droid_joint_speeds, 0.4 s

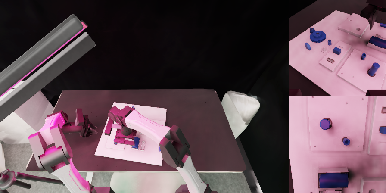R joints 50 127 114 -71 0 -30, 286 54 81, 6 7 -100, 98 -17 5, 74. L joints 28 111 76 -65 61 101, 347 286 76, 33 -82 -48, -93 -37 0, 28. Camera -89 2 882, 65 -1 -76, -3 -100 -1

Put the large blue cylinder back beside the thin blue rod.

[0.00, 0.08, -0.01, 0.01, 0.00, 0.01, 0.00, 0.00, 0.00, 0.00, 0.00, 0.00, 0.00, 0.61]
